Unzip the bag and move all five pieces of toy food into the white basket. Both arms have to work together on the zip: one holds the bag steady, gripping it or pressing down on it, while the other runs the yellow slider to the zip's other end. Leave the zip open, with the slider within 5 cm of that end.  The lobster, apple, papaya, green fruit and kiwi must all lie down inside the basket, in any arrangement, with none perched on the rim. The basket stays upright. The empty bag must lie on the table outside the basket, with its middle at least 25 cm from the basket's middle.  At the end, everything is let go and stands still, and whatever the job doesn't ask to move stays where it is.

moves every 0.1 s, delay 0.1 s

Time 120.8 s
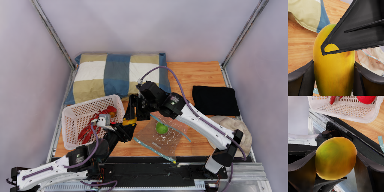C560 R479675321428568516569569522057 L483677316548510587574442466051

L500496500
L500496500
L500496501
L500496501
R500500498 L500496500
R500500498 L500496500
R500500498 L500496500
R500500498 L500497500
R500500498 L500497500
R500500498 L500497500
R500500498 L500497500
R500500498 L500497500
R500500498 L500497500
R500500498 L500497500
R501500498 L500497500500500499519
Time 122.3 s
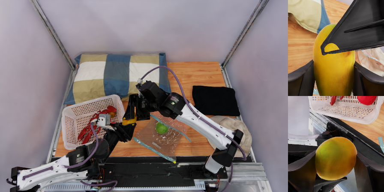C560 R479675321428567516569569522057 L482676317547509588575442466051

R501500498 L500497500500500499519
R501500498 L500497500500500499517
L499504499
R500498504 L499507498499502504500
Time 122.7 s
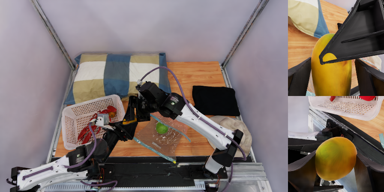C560 R479676319428568513569569521057 L483674317546506589572439466069

R499498505 L499508498499502505500
R499498505 L499508498499502505500
R499498506 L498506501499501505500
R499498506 L497504504499501505500
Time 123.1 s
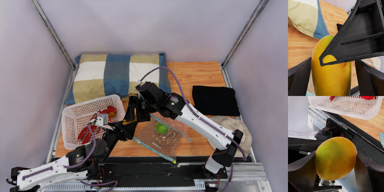C560 R479676319428568513569569521057 L482673317546505589572439466069

R499498505 L497502504499501504500
R499498505 L498501502499501504500
R499498504 L500502499499502503460
R499498503 L500503499499502504460
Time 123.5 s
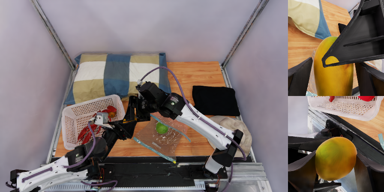C560 R479676320428568514570568521057 L482674318546507589572439467063

R499498501 L500503499500501503471
R499498500 L501502499500501502478
R499498500 L501502499500501502478
R499498501 L501502499500501502478
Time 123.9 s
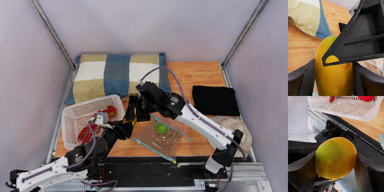C560 R479676320428568515570569521057 L481674318546507588573440467052

R499498501 L501502499
L501502499
L501502499
L501502500
L501502500
L501502500
L501502500
L501502500
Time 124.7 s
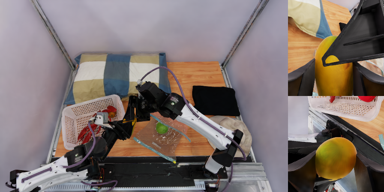C560 R479676320428568515570569521057 L481674318546507588573441467052

L501502500
L501502499
L501502499
L501502500
hold
L500502500
L501502499
L501502499
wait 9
R499499500500500500518
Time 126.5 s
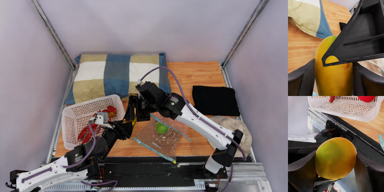C560 R479676320428568515570568522057 L481674318547507588574441466052

R499499500500500500518
R500499500500500500514
R502502499
R502502499 L498499501
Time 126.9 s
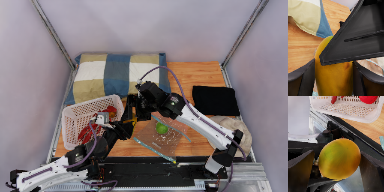C560 R479675320427567516569569523074 L482674318547508588574442466052

R501502499 L498499501
R501502499 L498499501
R504500498
R507498497
R515491496 L498499500
R523485493 L498499499
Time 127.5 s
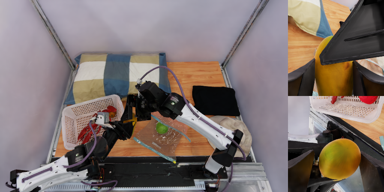C560 R479675320427567516569569523074 L482674318547508588574441466052

R536481492500501497500 L494499495499499500490
R547478490501501495500 L489500493
R545480488501501495500 L489497493499498500490
R549488488501501492500 L481497498499495500490
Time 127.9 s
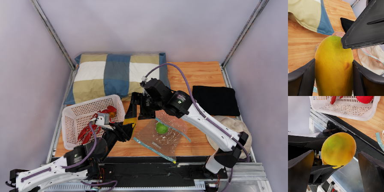C560 R485669321428567518569569522074 L481676316549511587574443465052

R552499489500502488500 L474499502498492502490
R555506491499503485500 L470499503497491502490
R559507492500504484500 L463501509496490503490
R562507491501504484500 L458503515495488504490
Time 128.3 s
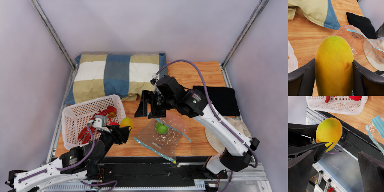C560 R496665320431569522573565522074 L476680314547517587578446469052

R564508490502504484500 L455505518495487505490
R565510490502504484500 L460507515494491506490
R564514490501503483500 L464508513494494506490
R563519490500503482500 L465508513494495507490
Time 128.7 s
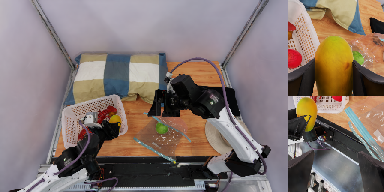C560 R511662321438573529579558522074 L461686321529528592586450488052

R548523490498502483500 L479500507498499504490
R548525489497502483500 L483500507498502505490
R549525489497502483500 L482501509498502506490
R557526491498504483500 L470505515497497508490
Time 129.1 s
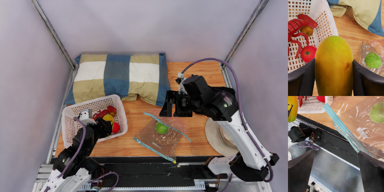C560 R523663321446577535584549521074 L451692323520538590589455499052

R547522489497503485500 L479502513499499507490
R547522488498502486500 L483504513499501507490
R547524488497502485500 L480506515498501508490
R554528489497503484500 L469510520497497510490
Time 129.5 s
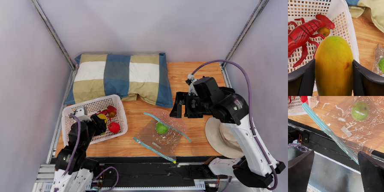C560 R535665322454580540589542519074 L442696326512544589592461507052

R544524488496502486500 L476508518498498508490
R543524487497501486500 L478509518499499509490
R544526487497501486500 L476508520500499510490
R551530488497502485500 L466511524499496511490
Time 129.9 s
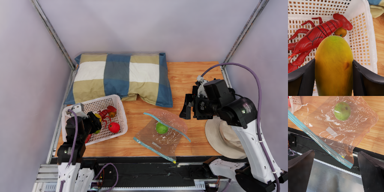C560 R546668322463582544593534516074 L433701329504553585593468516052

R541525488496502487500 L471506522501496509490
R540525488497501487500 L471506522501497510490
R540527488496500487500 L470505523502497511490
R548532489496502486500 L462507527501495513490
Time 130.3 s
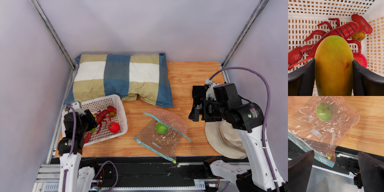C560 R558672322472583548596525513074 L425707332495560580594476524052

R537525490497501489500 L468505523501495511490
R535525491498500489500 L468507523501495511490
R536527492498499489500 L465506523502494512490
R544532492498501488500 L457508525502492514490
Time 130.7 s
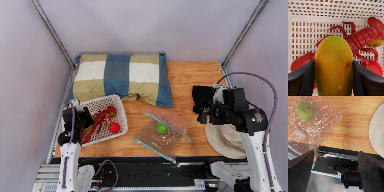C560 R569677321482584550598516509074 L417714336489566575594483528052

R544532492498501488500 L456516524501492514490
R540531492499499489500 L458522522501493514490
R531526493498498491500 L464518519503494512490
R523523494498497493500 L470515517506495511490
